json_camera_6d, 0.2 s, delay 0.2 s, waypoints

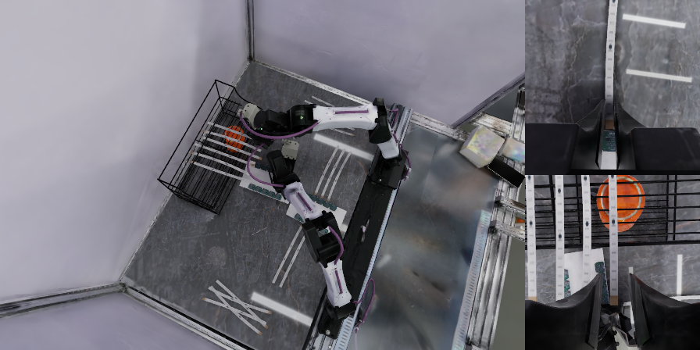R -17 -136 1040, -61 -5 79, 43 -86 28, 30. L 98 -48 1196, 21 -49 85, 96 24 -10, 8. Camera 1142, 1 -31 -95
{"right": {"position": [-0.017, -0.136, 1.040], "rotation": [-0.661, -0.510, -0.550, 0.430, -0.858, 0.280], "gripper": 0.030}, "left": {"position": [0.098, -0.048, 1.196], "rotation": [0.158, -0.839, -0.521, 0.965, 0.244, -0.100], "gripper": 0.008}}

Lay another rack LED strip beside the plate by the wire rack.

{"right": {"position": [-0.017, -0.137, 1.044], "rotation": [-0.665, -0.506, -0.549, 0.424, -0.862, 0.280], "gripper": 0.031}, "left": {"position": [0.099, -0.047, 1.194], "rotation": [0.164, -0.840, -0.516, 0.964, 0.248, -0.097], "gripper": 0.000}}
